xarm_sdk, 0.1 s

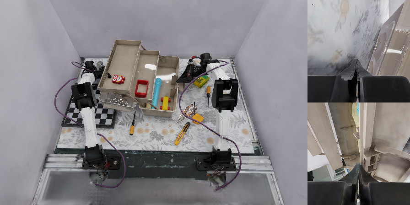R 467 -126 118, 10 90 -42, -7 -42 -91, 0. L 601 290 10, 54 -73 -42, 26 -33 91, 0. Camera -190 -3 947, 52 3 -86, 1 -100 -2
right.set_servo_cartesian([467.5, -125.7, 117.7, -115.2, 1.2, -7.1])
right.set_gripper_position(0)
left.set_servo_cartesian([601.0, 289.5, 10.1, 114.9, 0.5, 36.9])
left.set_gripper_position(0)

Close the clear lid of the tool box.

right.set_servo_cartesian([468.4, -132.7, 88.7, -120.0, 1.4, -8.3])
left.set_servo_cartesian([603.1, 288.6, 20.0, 114.2, -0.4, 37.0])
